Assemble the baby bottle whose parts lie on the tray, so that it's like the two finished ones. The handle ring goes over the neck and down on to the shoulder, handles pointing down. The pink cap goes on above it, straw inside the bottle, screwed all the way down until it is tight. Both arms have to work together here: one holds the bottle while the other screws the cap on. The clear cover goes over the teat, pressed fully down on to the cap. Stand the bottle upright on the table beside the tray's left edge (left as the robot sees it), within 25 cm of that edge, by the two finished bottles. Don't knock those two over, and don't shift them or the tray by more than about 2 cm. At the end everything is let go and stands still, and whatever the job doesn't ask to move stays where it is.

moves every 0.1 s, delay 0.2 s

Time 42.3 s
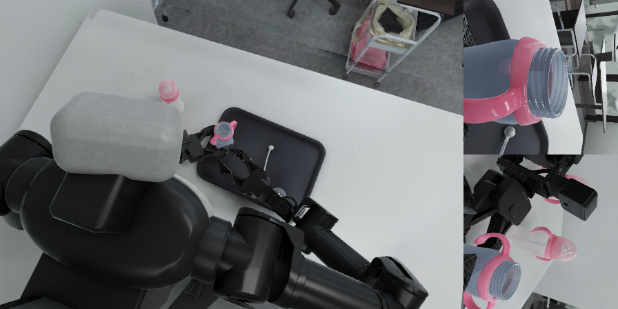C574 R496717309430530565559472576052e576641217 L499736335586529541543500410058e373692262

R529506478503475466514
R523503484504475467505
R520503487504475467500
R514501490504475467500
R511500493504475467500e499476511
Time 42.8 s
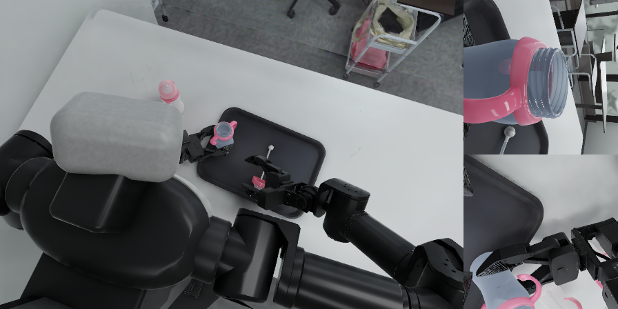C574 R511721298438569537496450586076e582617223 L499736335586529541543500410058e373692262

R508499494504474468500e500488510
R507500494504474468500
R507500494504475469500
R507500493503475469500
R508501492503477472500
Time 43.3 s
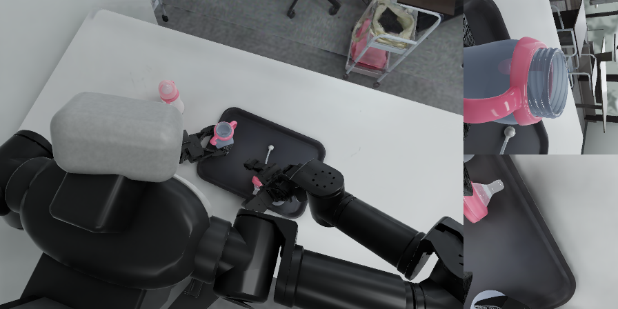C574 R519723294477595522432468566076e581616225 L499736335586529541543500410058e373692262

R508501494503481476500e483583471
R507502496503487483500
R502501500503491490500
R501501498501495494500e495514498
Re497509499
